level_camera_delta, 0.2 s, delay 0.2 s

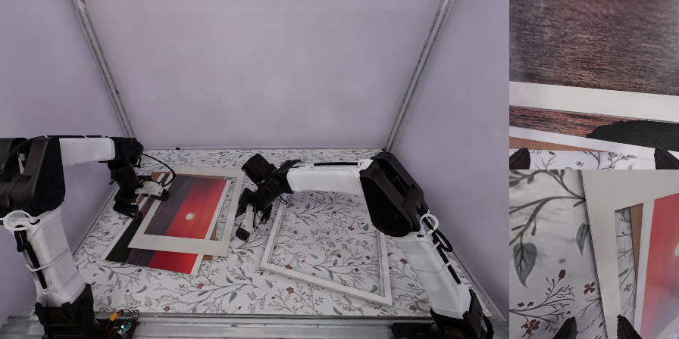R -49 604 500, -53 84 11, -81 -54 21, 29. L -393 600 553, -3 100 8, -5 7 -100, 89. Camera 650, -1 63 77, 100 2 0

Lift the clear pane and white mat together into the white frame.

R480496515505494509501 L497503495491507497500
